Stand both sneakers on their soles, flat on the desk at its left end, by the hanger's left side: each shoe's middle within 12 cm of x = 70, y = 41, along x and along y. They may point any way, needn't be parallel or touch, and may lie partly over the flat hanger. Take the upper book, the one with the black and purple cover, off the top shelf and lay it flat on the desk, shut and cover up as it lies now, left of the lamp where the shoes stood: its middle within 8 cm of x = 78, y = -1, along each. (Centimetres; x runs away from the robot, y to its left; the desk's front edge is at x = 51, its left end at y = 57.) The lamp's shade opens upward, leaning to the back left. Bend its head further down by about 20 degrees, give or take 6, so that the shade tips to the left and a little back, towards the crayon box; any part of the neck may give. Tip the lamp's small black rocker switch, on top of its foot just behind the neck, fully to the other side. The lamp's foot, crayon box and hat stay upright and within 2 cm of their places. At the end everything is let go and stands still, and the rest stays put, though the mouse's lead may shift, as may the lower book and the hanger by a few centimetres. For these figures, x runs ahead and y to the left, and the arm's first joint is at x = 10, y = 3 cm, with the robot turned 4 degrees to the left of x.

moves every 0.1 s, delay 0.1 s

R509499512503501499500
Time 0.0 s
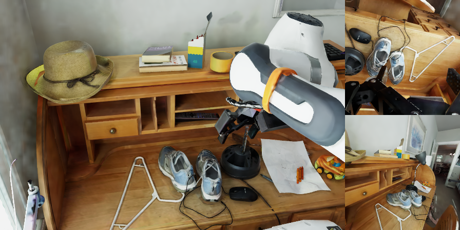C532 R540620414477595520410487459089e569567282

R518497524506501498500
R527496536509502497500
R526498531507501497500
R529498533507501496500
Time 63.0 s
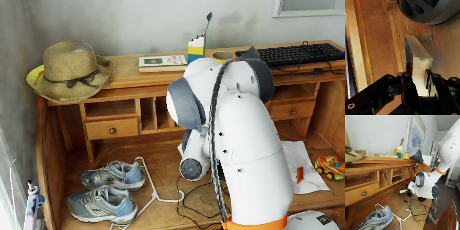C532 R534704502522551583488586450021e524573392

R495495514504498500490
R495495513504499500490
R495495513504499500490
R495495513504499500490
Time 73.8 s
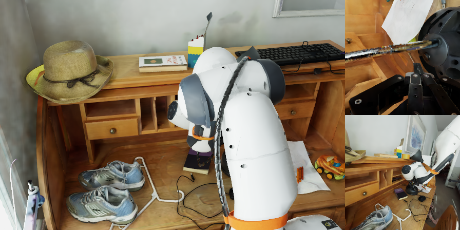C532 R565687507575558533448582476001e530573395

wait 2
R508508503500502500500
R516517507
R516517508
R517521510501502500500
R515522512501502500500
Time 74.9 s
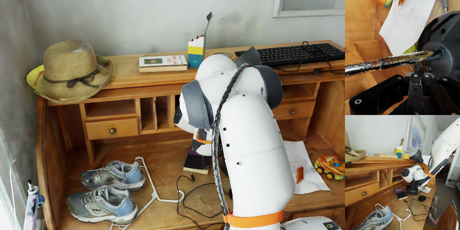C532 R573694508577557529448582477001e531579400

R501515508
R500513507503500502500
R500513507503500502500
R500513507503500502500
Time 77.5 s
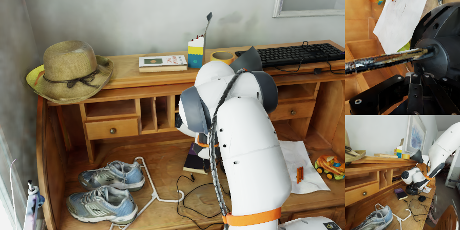C532 R573700511576557530447582479000e531584403

R468447480
R470450478
R480460475
R492473475497502498500
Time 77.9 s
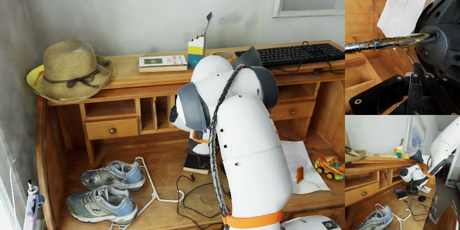C532 R566692512575557533446582480001e529580400

R501483478496502498500
R502487483497502499500
R500490490
R498492496
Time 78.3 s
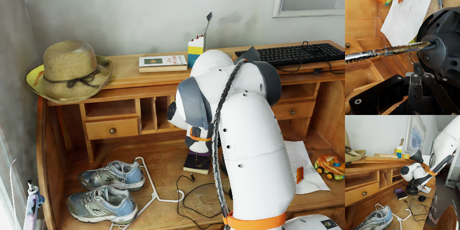C532 R566688506576557530447582479001e529575396

R498496499
R499499502
R500501502
R500502503
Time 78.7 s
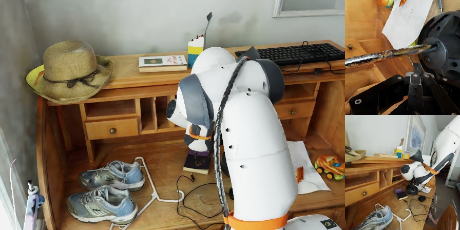C532 R565686505576558530446582479001e530573395

R500502503
R500502503
R500502503
R500502503
R500502503
R500502503
R500502503
R500501503
R500500503
R500500503
hold
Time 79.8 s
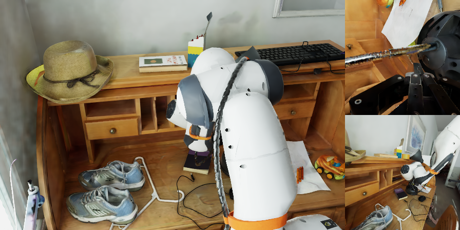C532 R565687505576557530447582479001e530574395

hold
hold
hold
hold
R490490488500500500540
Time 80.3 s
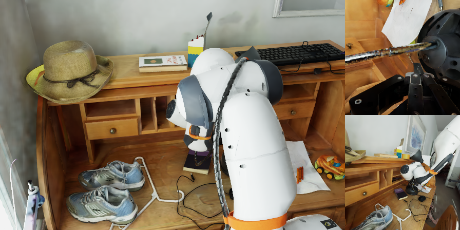C532 R565687506576557530447582479001e529574395

R480480477500500500540
R469470466500500500540
R463463456500500500540
R461459450500500501540
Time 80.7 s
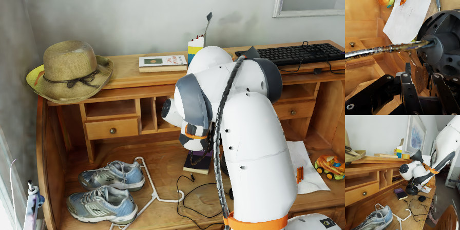C532 R560683503577557530447582479028e528571392

R463459447500500501540
R477470457500500501540
R489481468500500501536
R500492479500500501527
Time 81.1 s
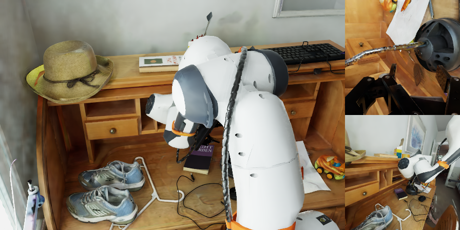C532 R549673494577556531448583479068e527563383

R504497485500501501517
R503498488500501501507
R502498490
R502497492
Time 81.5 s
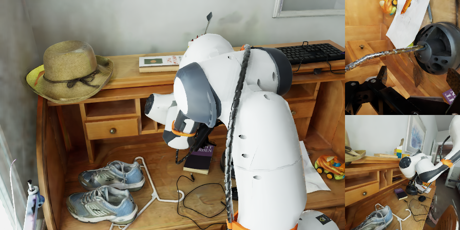C532 R549673491577557530447582479089e528562381

R501496494
R500497496
R499499499
R499500500
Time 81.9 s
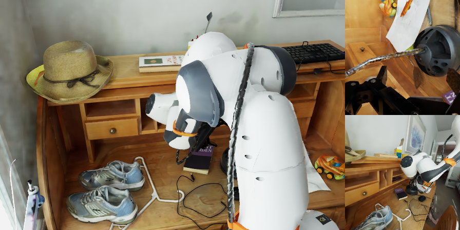C532 R550671489576557530447582479089e529560380

R499501501
R499502502
R499501502
R499501502
R500501502
R500501502
R500501502
R500501502
R500501502
R500501502
R500501502
R500501502
R500501502
R500501502
R500500503
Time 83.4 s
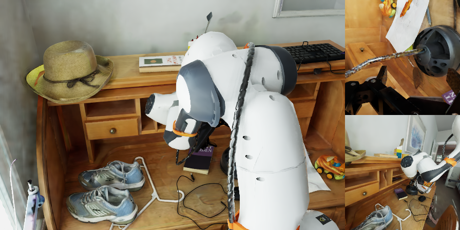C532 R549672488576557530447582479089e529560379

R500500503
R500499503
hold
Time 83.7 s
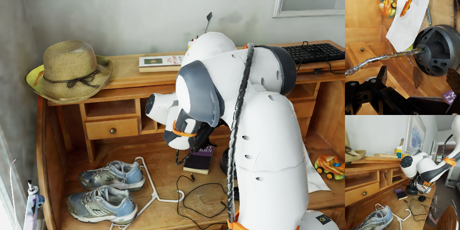C532 R549672489576557530447582479089e529560380

done
